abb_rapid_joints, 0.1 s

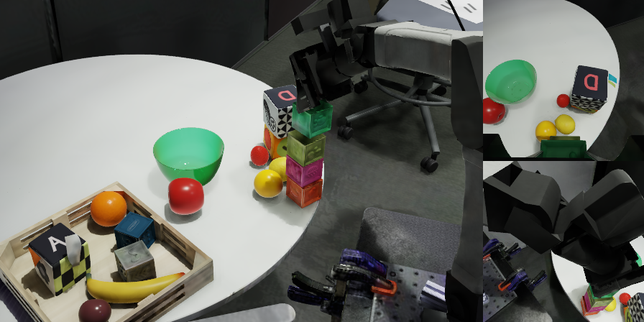R joints -51 104 85 -24 -11 -9, 323 -359 231, 60 -44 -66, -60 -80 -2, 44. Camera 165 562 822, 24 -75 -62, -95 -30 0
MoveAbsJ [-51.0,103.7,84.7,-23.7,-11.0,-8.8], vmax, fine, tool0;
g_MoveTo 44.0;

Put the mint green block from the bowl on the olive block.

MoveAbsJ [-50.9,103.4,84.6,-20.8,-10.9,-8.7], vmax, fine, tool0;
g_MoveTo 29.6;
